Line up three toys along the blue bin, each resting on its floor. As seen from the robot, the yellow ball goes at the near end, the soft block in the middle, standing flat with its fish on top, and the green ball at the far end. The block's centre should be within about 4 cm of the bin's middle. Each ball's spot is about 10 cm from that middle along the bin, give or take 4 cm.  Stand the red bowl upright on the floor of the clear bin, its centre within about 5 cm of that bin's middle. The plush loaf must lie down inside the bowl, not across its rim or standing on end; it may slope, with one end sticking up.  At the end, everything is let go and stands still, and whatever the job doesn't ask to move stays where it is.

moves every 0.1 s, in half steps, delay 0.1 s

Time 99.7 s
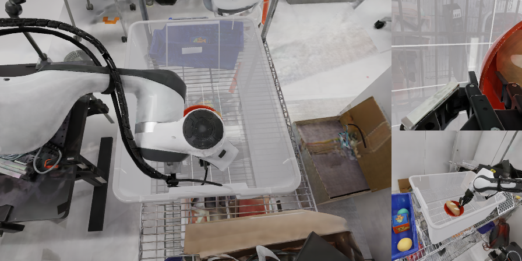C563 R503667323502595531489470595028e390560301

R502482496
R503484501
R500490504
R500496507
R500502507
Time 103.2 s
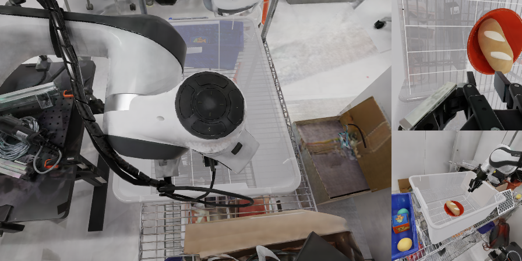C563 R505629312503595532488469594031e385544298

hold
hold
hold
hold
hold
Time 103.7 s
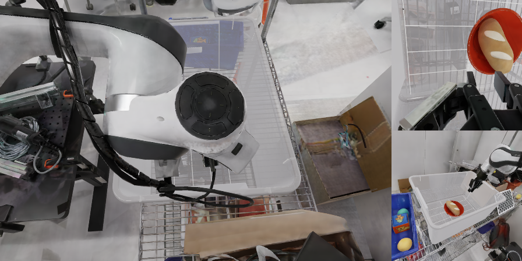C563 R506629311503595532489469594031e385544298

hold
hold
hold
hold
hold
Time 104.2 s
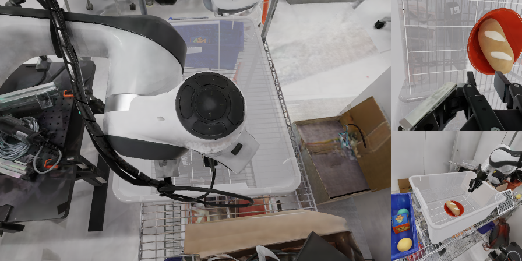C563 R505629311503595532488469594031e385544298

hold
hold
hold
hold
hold
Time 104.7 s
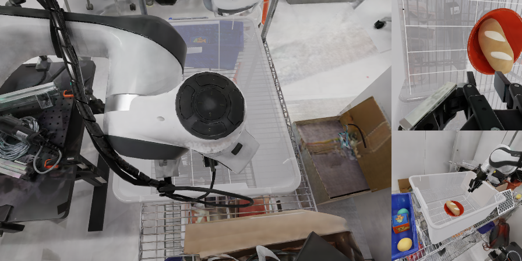C563 R505629311503595532488469594031e385544298

done
